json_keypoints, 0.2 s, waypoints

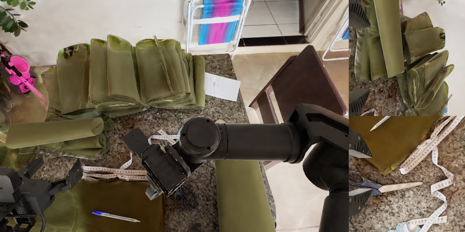R 285 -67 104, 3 4 -100, 59 -81 -2, 61. L 384 241 142, 83 -10 -55, -13 -99 -2, 108. Camera 159 -82 754, 49 -5 -87, -8 -100 1
{"right": {"points": [281.7, -72.0, 224.1, 260.7, -33.8, 105.1, 308.8, -99.4, 103.4]}, "left": {"points": [284.1, 252.8, 207.4, 375.2, 177.3, 140.4, 392.2, 304.0, 142.8]}}

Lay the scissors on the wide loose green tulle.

{"right": {"points": [293.0, -82.7, 222.8, 270.7, -44.5, 103.7, 316.8, -113.8, 102.0]}}
